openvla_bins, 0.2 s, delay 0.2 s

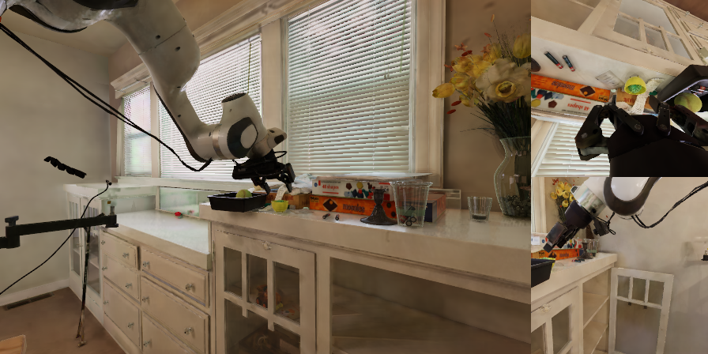R 46 46 860, 38 73 57, -88 10 45, 76. Camera 152, -1 -100 -4

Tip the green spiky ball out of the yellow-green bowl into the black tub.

125 128 130 132 134 129 218
